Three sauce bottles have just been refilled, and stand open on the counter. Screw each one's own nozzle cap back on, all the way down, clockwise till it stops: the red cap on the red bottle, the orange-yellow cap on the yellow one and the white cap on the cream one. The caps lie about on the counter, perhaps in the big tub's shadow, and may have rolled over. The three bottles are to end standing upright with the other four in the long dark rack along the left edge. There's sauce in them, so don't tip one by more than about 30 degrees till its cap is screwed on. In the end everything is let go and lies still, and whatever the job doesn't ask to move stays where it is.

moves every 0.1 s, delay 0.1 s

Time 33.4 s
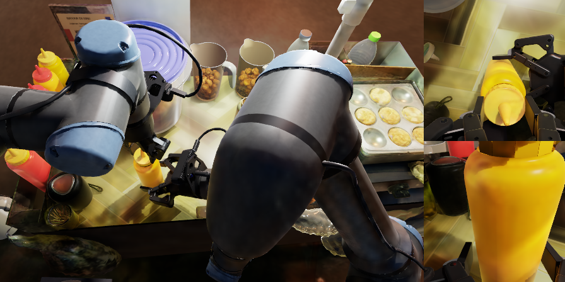C561 R465671318413541526529501596072 L469641318500600500592500461045

L500502499
L500502500
L500502500
L500503500
L500503500
L500503500
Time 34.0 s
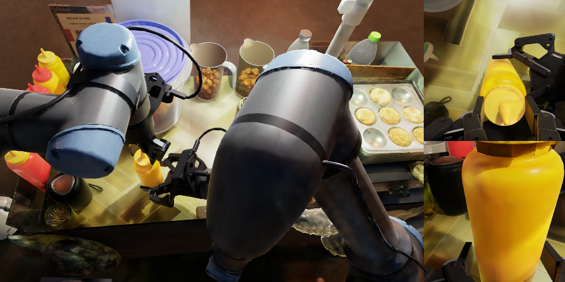C561 R465671318413541526529501596072 L469642318500600500592500461045

L500503500
L500503500
L500503500
L500500500
hold
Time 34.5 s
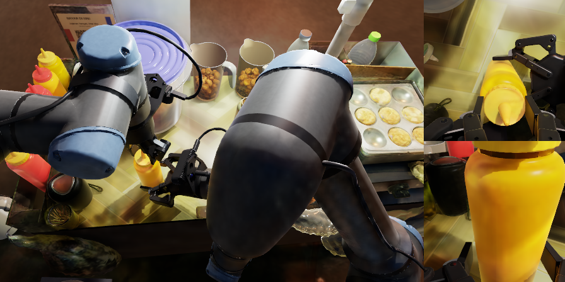C561 R465671318413541526529501596072 L469643318500600500592500461045

hold
hold
R500500500500500500460 L500499500
R500500500500500500460
R500500500500500500460 L500500500500501500490
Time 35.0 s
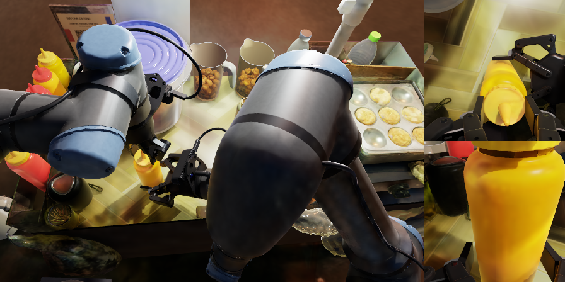C561 R465671318413541526529501596064 L469642318500600500592500461045

R500500500500500500460
R500500500500499500460
R500500500500499500460
hold
hold
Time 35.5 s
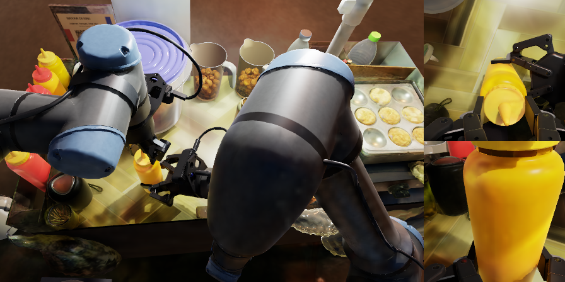C561 R465671318412541526528501596058 L469642318500600500592500460045

L500500500500515500490
L500499500500529500490
L500499500500540500490
L501499499500539500490
L501500500500525500490
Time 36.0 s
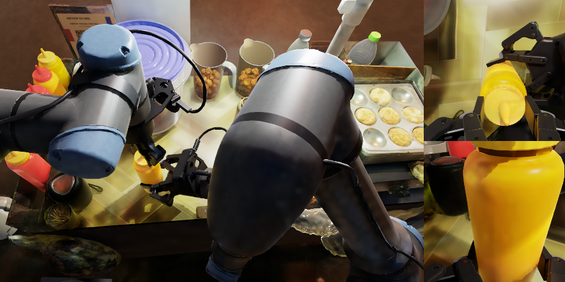C561 R465671318413541526529501596058 L469642318500600500572500431045

L500501500500510500490
L500503500
L500503500
L500503500
L500503500
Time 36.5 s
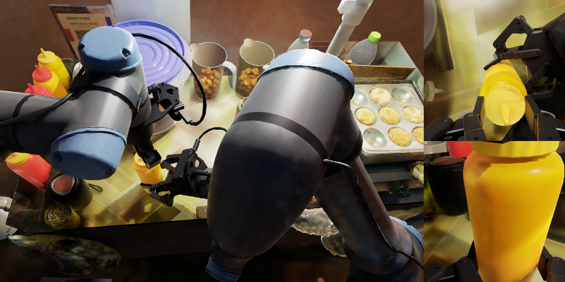C561 R465671318413541526529501596058 L469643318500600500561500420045

L500503500
L500503500
L500500500
hold
hold
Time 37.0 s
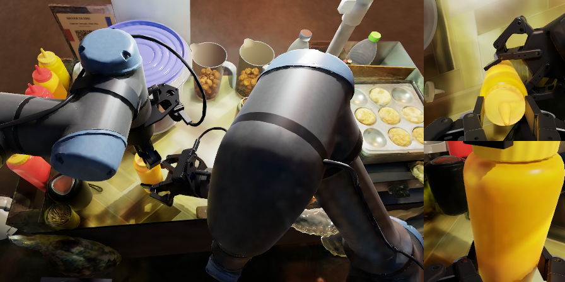C561 R465671318413541526529501596058 L469644318500600500561500420045

hold
L500500499500508500490
L500500499500516500490
L500500499500533500490
L500500500500543500490
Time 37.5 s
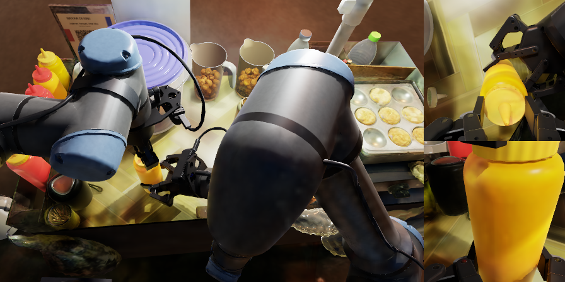C561 R465671318413541526528501596058 L469644318500600500549500413045

L500500499500551500490
L500500499500551500490
L500500499500549500490
L500500499500547501490
L500500499500543501490
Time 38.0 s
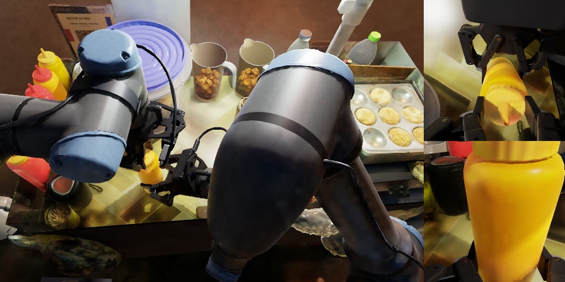C561 R465671318413541526528501596058 L469643318500600500473500404045

L500500500500540500490
L500500500500535500490
L500500500500532500490
L500500500500530500490
L499500500500531500490
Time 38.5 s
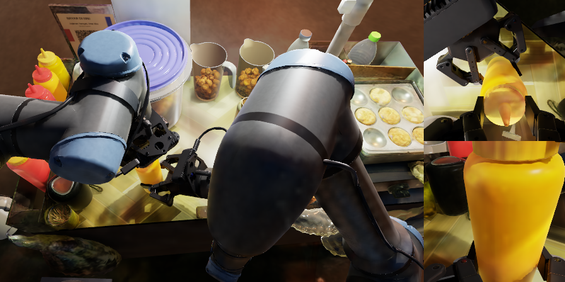C561 R465671318413541526528501596058 L469644318500600500424500435045

L500500500500520500490
L500500500500500500490
L500500500500500500490
hold
L500500500500506500490
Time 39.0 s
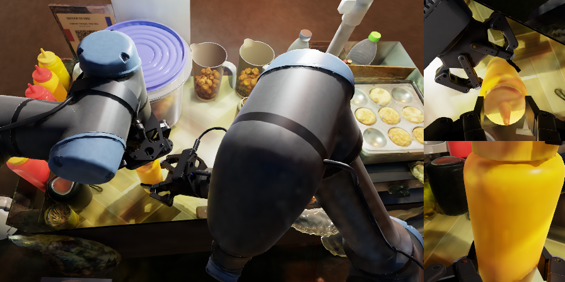C561 R465671318413541526528501596058 L468644318500600501413500452045

L500500500500509500490
L500500500500518500490
L500500500500516500490
L500500499500507500490
hold
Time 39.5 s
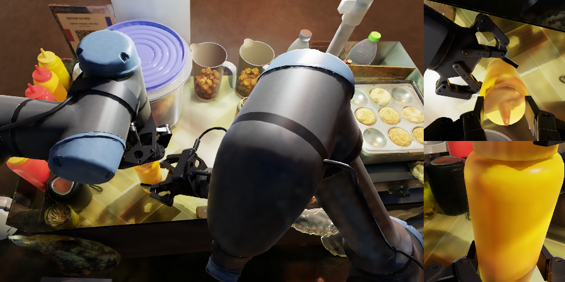C561 R465671318413541526529501596059 L468644318500600501405500469045

hold
hold
hold
L501500500500500500514
L501500500500500500510
L501500500500500500510
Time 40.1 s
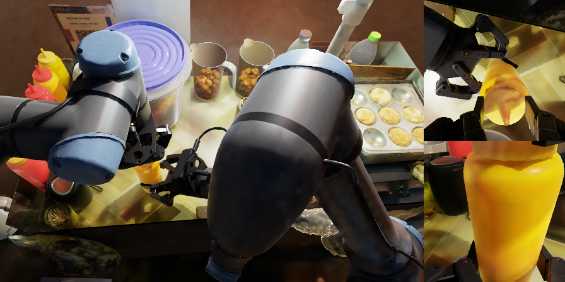C561 R465671318413541526528501596058 L468644318500600501405500469047

L500500500500500500506
hold
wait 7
L500502500
L500504500
L500503500
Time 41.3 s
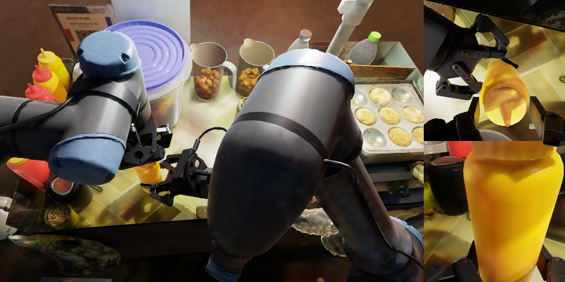C561 R465671318413541526528501596058 L468644318499600501405500469055

hold
hold
hold
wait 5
L500500500500500500460
L500500500500500500460
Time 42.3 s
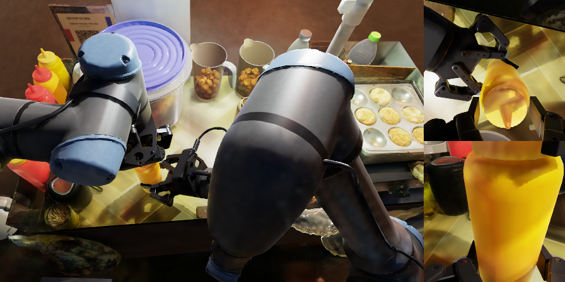C561 R465671318413541526528501596058 L468644318499600501405500469055

L500500500500500500460
L501500500500500499460
L501500500500500499460
L501500500500500499460
hold
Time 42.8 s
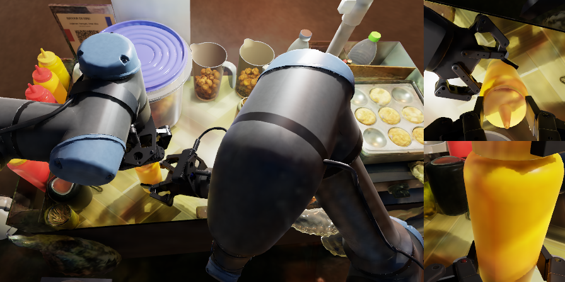C561 R465671318413541526528501596058 L468644318500600501405500469046

hold
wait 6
R500499500501501500529
R500499499501501500529 L501500500499499500490
R508496497501500500529 L501492500
R515492496500500500521 L500485500
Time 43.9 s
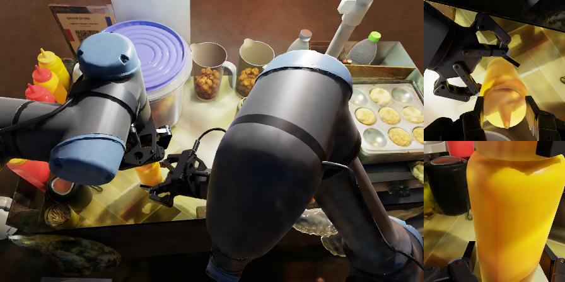C561 R465671318413541527529500596072 L468644318500600500405500468046

R529485492496503500508 L500465501500499500490
R537480488491507500500 L499451501501498500490
R519487492474520500500 L498439504501488500490
R493496498460531499500 L496440505501479500490
R477503502452539501495 L494438508500468500490
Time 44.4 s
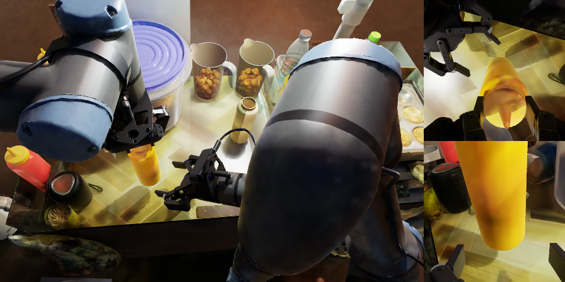C561 R475666314417548530543519588087 L468626318500600499408500460046

R480502503455541502495 L492439508501464500490
R485505506458544505493 L491439509501460500490
R489505509459546506500 L491440509501460500490
R496507513462548508495 L490440510500458500490
R499506514464549509500 L488440510500457500490
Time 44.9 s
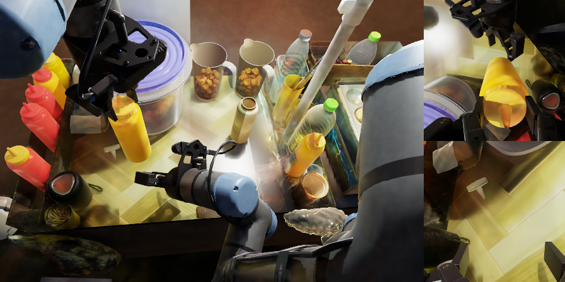C561 R468669317438569538577563510079 L464598322500600500447500415046

R502508516467551510495 L480444510500451500490
R503508518468552511500 L473448510500446501490
R501507520470553511495 L460465510500441501490
R497505521472554511500 L453479510500441501490
R487503521473555510495 L445501508500445500490
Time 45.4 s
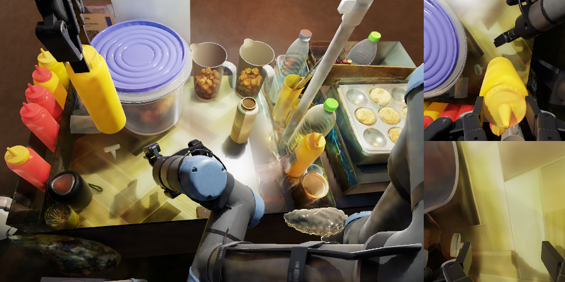C561 R468673324459582540537554425073 L452575326499600499528500404046

R480501521474555510500 L444512507500451500490
R467499522476556509500 L444525504500457500490
R460498522477557508500 L446527503500461500490
R450495523478557506500 L446527503500463500490
R446494523479556505500 L444525504500463500490
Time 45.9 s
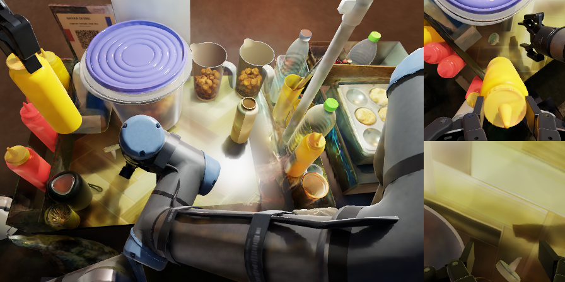C561 R455673334480593531451518415069 L427583329500600498586499448046

R449494520483549503495 L443519504501463500490
R456495517486544502495 L441515504501463500490
R476498510492525501495 L447503503501470500490
R490500505497510501500 L455495503501476500490
L475492502501488500490
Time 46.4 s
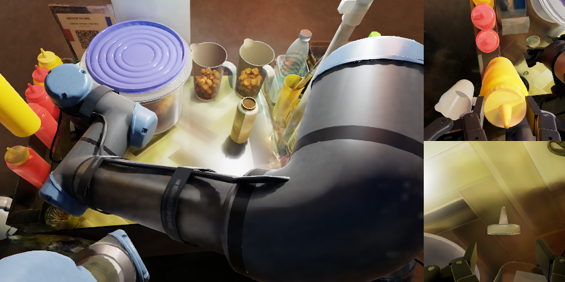C561 R436670341492598518408500461064 L401589331500600499600500501046

L490496501501494500490
L500499501
hold
hold
hold
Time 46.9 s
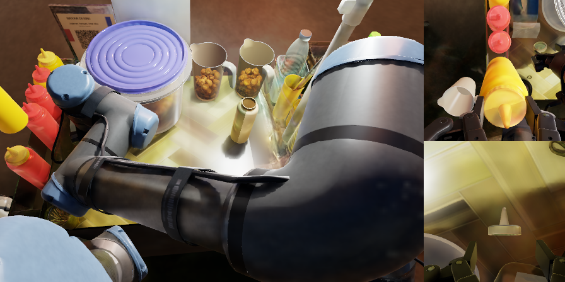C561 R436670342492598518408499460064 L397588331500600500600500509046

R499510501500501499500 L498514500
R499520501501502499500 L497528499500501501490
R498527502 L498537498
R497526502500502500500 L499534499
R498525503 L501533500
R498523504 L501533500
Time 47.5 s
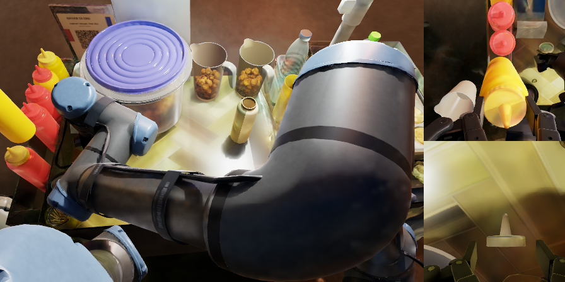C561 R436679342493598519407500462064 L396600331499600500600501508046

R499513503500500500490 L501532499
R499506501500500500490 L500532499
R500501500500500500460 L500532499
R500501500500500500460 L500533499
R500501500500500500460 L501535499
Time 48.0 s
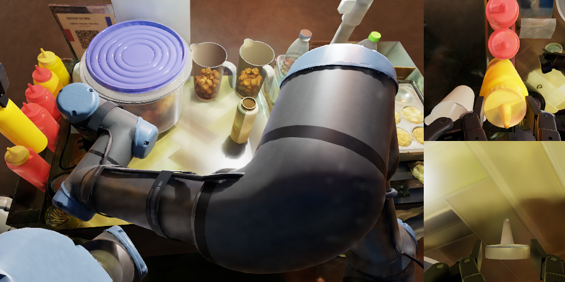C561 R435683343493598519407500463049 L396615331499600500600501508046

R500501500500500500460 L501537500
R500501500500500500460 L501540500
R500501500500500500460 L501542500
L502539499
L502534500
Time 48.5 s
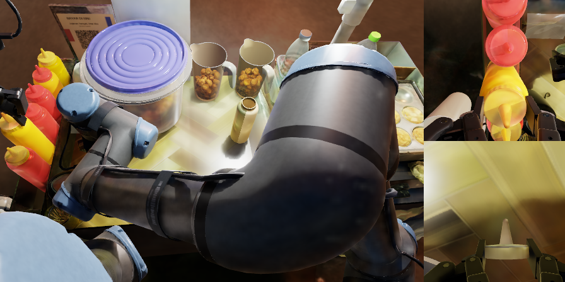C561 R435683343493598519407500463045 L396632331499600500600501508046

L501524500
L501517500
L501508499
L501504499
hold
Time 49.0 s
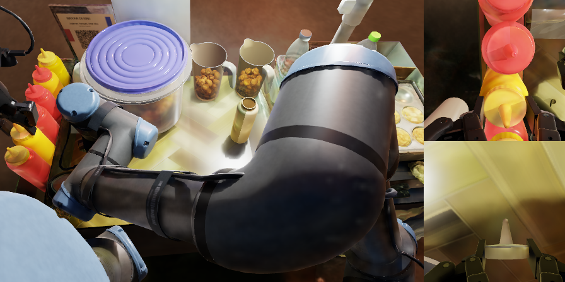C561 R435683343493598519407500463045 L396641331499600500600501508046

hold
L500500499500500499514
L500499500500499499514
L500490500500499499514
L500481501500500500511
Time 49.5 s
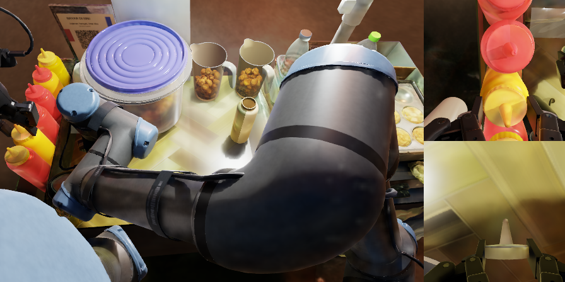C561 R435683343493598519407500463045 L397641331500600500600500509054

R502485498500499500490 L505463501
R503469496 L509451501501502501500
R521461492506487499490 L530456503502505504500
R537466489513476499490 L548471504503508507500
R554477488519466498490 L562483505502509506500
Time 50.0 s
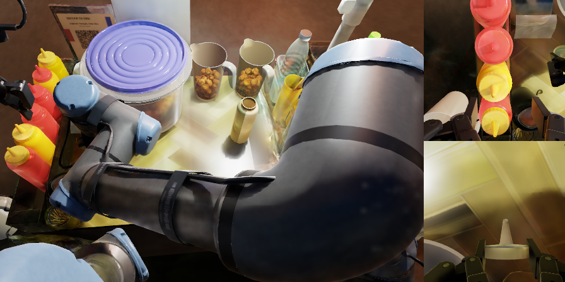C561 R440674342492597522411503455045 L403625332498600501600502505060

R556483488521464498490 L562485505501509503500
R559487488523462495490 L563487506498509497500
R558485488525460493490 L563486507497508493500
R555484491528456488490 L563487508495507488500
R550484494530452486490 L563487508494507486500
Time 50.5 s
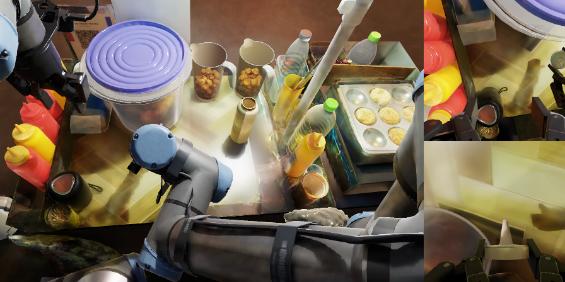C561 R467667336478586546453532418045 L432618334500600500600500491060

R540484498532450482490 L564487508494508483500
R532484501532450481490 L564487508494507482500
R520484506532452479490 L564488508494507481500
R513486508532453478490 L564487508495508482500
R507483509534454478490 L564487507496509482500
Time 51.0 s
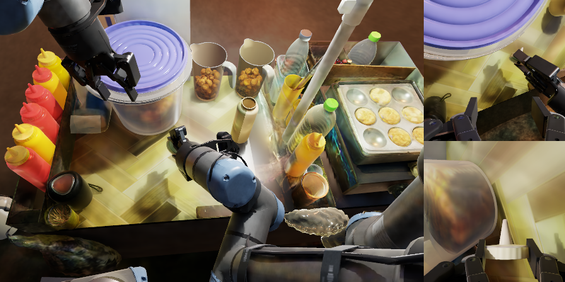C561 R483660336457568560532573440045 L462613338527596489594472481060

R507479509537454479490 L564486506498510483500
R507471507540457481490 L556487504499510485500
R508467506542458483490 L549488503501510488500
R509457503546461486490 L528493502501506494500
R511451502548463489490 L512497501500503498500
